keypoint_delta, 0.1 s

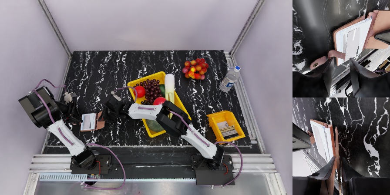R -268 937 405, -70 68 23, 70 72 0, 9. L -390 935 396, 62 78 2, 78 -62 5, 29. Camera 963, -1 86 50, 100 1 0

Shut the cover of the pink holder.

R499497499495495500506506500 L500484503493507500499500501
